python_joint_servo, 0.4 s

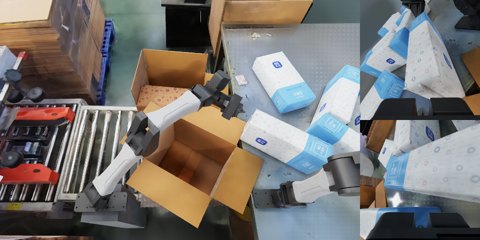R joints -92 88 60 -75 -54 -49, 110 -539 450, 81 9 -57, -41 -60 -69, 0. L joints -51 147 138 -28 50 70, 331 -225 453, -27 -88 -40, -65 47 -59, 0. Camera -122 46 1212, 48 -1 -88, -2 -100 0
right.servo_j([-1.612, 1.540, 1.050, -1.301, -0.943, -0.847])
right.gripper.move(0.000)
left.servo_j([-0.892, 2.574, 2.414, -0.494, 0.866, 1.227])
left.gripper.move(0.000)

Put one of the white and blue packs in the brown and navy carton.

right.servo_j([-1.593, 1.497, 1.001, -1.222, -0.965, -0.796])
left.servo_j([-0.911, 2.585, 2.398, -0.428, 0.892, 1.243])
